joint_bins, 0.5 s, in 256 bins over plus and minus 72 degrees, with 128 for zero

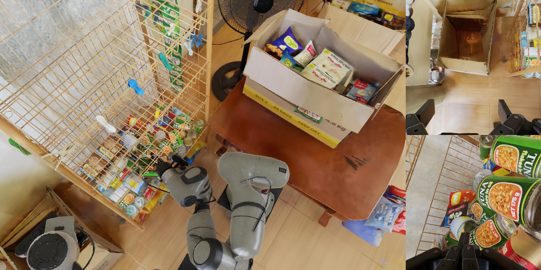R joints -70 -82 135 -160 33 209 154, 458 -175 477, 84 -37 -40, -48 -18 -86, 1. L joints -85 -92 36 -142 64 61 -45, 350 311 838, 28 13 -95, -7 -99 -15, 88. Camera -14 133 1757, 22 -37 -90, -85 -52 0

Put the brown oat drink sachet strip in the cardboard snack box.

114 133 132 136 147 128 130 5 128 128 128 128 128 128 128 255
